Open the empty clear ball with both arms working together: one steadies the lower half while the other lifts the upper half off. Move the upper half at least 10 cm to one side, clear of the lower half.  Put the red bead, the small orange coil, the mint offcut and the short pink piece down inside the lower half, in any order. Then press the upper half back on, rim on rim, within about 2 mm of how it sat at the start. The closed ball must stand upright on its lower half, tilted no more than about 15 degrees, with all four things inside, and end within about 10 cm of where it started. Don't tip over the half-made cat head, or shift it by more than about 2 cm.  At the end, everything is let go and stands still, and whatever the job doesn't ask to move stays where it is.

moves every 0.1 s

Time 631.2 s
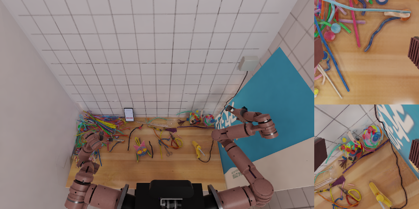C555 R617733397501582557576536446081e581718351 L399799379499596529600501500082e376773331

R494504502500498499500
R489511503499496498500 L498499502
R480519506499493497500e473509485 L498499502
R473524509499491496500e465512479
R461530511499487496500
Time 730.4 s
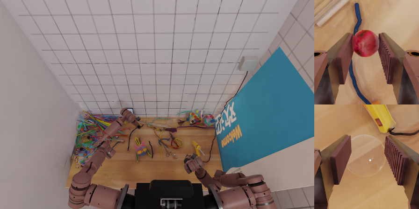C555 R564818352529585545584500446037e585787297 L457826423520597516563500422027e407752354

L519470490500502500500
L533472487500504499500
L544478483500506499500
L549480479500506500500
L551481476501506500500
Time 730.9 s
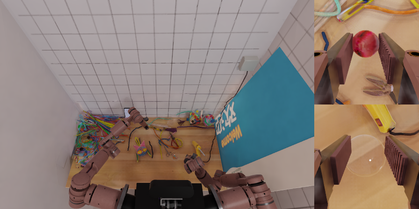C555 R564818352529585545584500446037e585787297 L474813415521597514558499418027e416748355

L551484471501507499500
L549488467500508499500
L544494463500507500500
L542497459500507500500
L540501455500507499500
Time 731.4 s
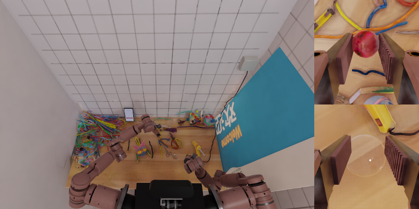C555 R564818352529585545584500446037e585787297 L501807394524596512546499411027e431750351

L539503453500507499500
L537504454500507500500
L538503453500507500500
L535505458500506499500
L532505462500505499500
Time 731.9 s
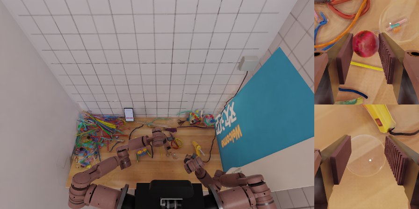C555 R564818352529585545584500446037e585787297 L520809370526596509535499406027e442754344

L527506469500503500500
L525507475
L518506483
L512504488
L506502494
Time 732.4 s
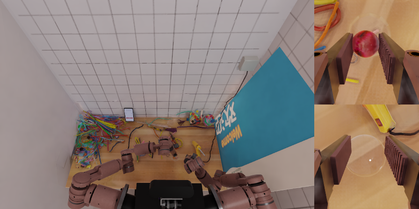C555 R564818352529585545584500446037e585787297 L529812360526596509534499406027e449754339

L502501498e499497503
Le497497504
hold
hold
hold
L499505499500501500500
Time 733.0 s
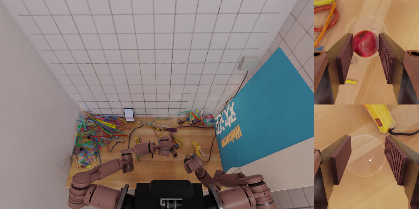C555 R564818352529585545584500446037e585787297 L530812359526596508533499406027e449754339

L498511499
L500518500
L502523501
L504525502
Re498501493 L505525502
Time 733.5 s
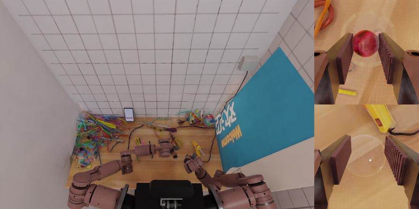C555 R564818352529585545584500446037e585787297 L530821360526596508534499406027e448757338

Re498500493 L505520501
L504515500
L502508500
hold
L500500500500501500514
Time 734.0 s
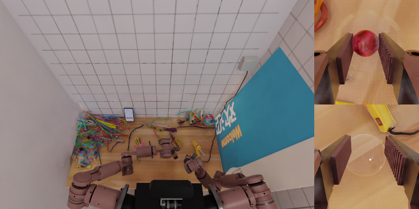C555 R564818352529585544584500446037e585787295 L532828361526596508533499406028e449758336

L500500500500501500508
hold
hold
hold
hold
L498493500
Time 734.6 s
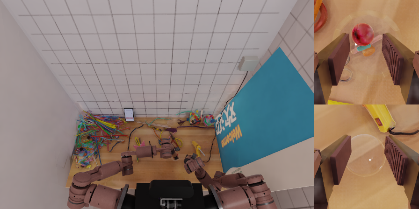C555 R564818352529585544584500446037e584787295 L532828360526596508533499406035e449758336

L496487499
R498503498500500500510 L494475498
R496507496500500500510 L491465497
R496509494500500500516 L486466503
R495510494500499500511 L482471509e491496508
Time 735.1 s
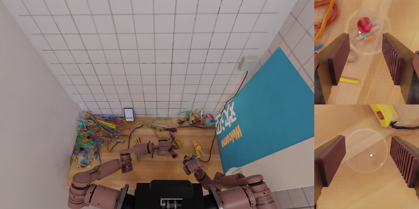C555 R562821351528585545584500446051e585787293 L526813360526596508532499405035e445756340

R495510494500499500517 L475480519501500500512
R495510493500500500512 L469488527500500500512
R495511494500500500517 L461490535500499500520
R496511494500500500511 L457488539500499500513
R498512497500500500513 L456489541500500500519
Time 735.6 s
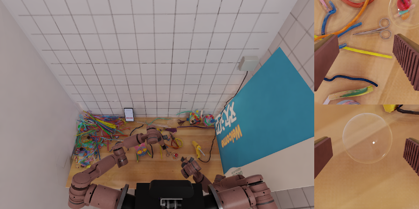C555 R559826348528585545585500447074e586788289 L508806377526596508532499405059e433754348

R499514500499500500508 L455488541500500500513
R502513502499500500506 L459489536501499500517
R503511503 L465491532501499500511
R502506502 L477494521500500500509
R501502501e504501506 L485495513
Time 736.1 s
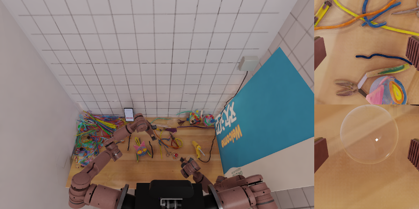C555 R560831349528585544585500447079e588789288 L490802392526596508532499405080e421751354

Re504501506 L493498506
L498500502
hold
hold
R502503502
R504506504
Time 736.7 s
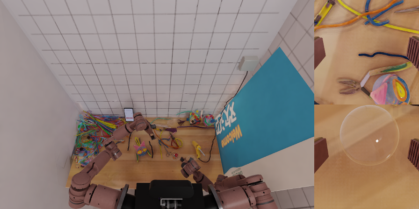C555 R560832350528585545585500447079e589789290 L489802393526596508532500405080e420750354

R506508506
R507510508
R507508509
R506506509
R505505508
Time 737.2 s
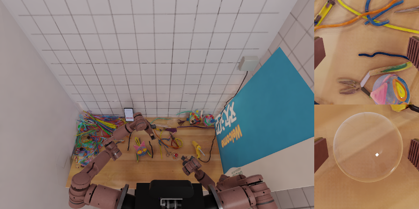C555 R563836354528585544585500447079e592790291 L489802393526596508532500405080e420750354

R505504507
R503502504
hold
R500500500500500500495
R500500500500500500495
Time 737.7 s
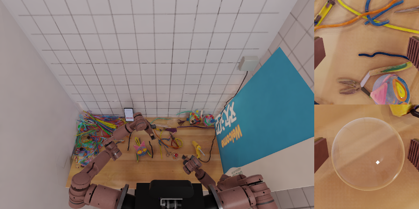C555 R564837355528585544585500447079e593790291 L489802393526596508532500405080e420750354

R500500500500500500495
R500500500500500500492
R500500500500500500495
R500500500500500500495
R500500500500500500506
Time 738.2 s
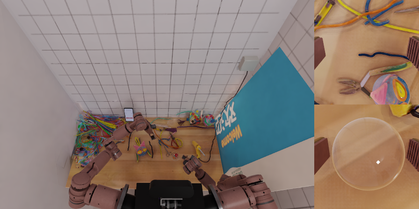C555 R564837355528585544585500447077e593790292 L489802393526596508532500405080e420750354

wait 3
R500493500
R500486500
R499469500
R499454500
R497451502
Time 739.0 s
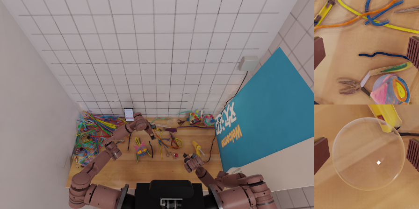C555 R565825354528585544585499447077e589788296 L489802393526596508532500405080e420750354

R497453502
R485466504501491501500
R473477507501482501500e488493502
R464489508501476501500e493498496
R457498508500472501500
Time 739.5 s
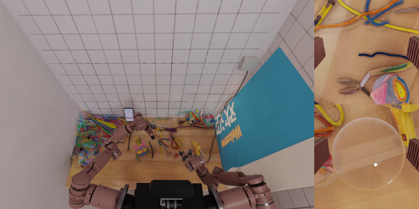C555 R552809358513585551597501474077e582784302 L489802393526596508532500405080e420750354

R457501508500470500500
R457500508501471500500
R463500507500475500500
R469500507500478500500
R480505505500486500500
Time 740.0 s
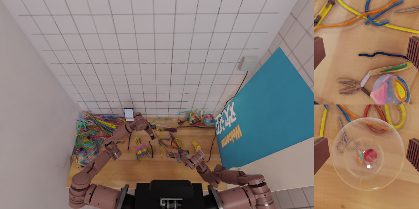C555 R532809362488585552598501522077e584784305 L489802393526596508532500405080e420750354

R491510502500494500500
R497506500
R500502500
hold
hold
R501505500
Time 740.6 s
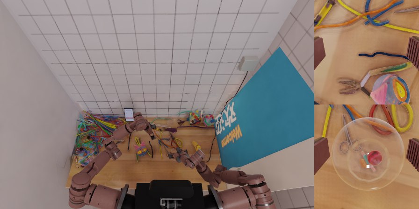C555 R530812363486585551597501525077e586785305 L489802393526596508532500405080e420750354

R501509500500500499500
R501512500
R500512500
R501514500
R501514500
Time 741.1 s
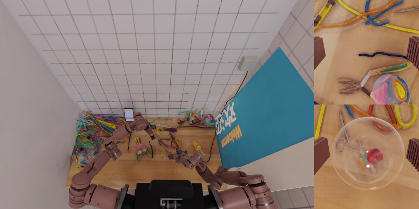C555 R530817363486585551597500525077e588786303 L489802393526596508532500405080e420750354

R501516499
R500518499
R501516500
R501513500
R500508500
